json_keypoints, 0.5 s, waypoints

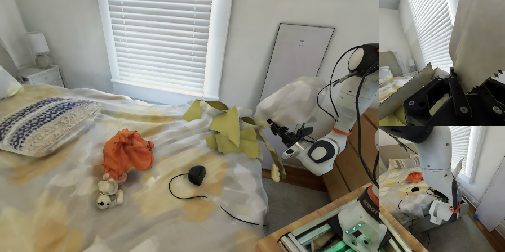R 574 -141 151, 94 17 29, 25 -94 -25, 16. Camera -68 646 712, 75 -35 -56, -40 -91 4
{"arm": {"points": [461.4, -161.5, 115.9, 570.0, -124.4, 155.1, 578.9, -157.9, 146.1]}}

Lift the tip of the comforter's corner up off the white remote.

{"arm": {"points": [457.9, -151.5, 114.1, 566.0, -116.0, 153.3, 571.1, -135.3, 151.9]}}
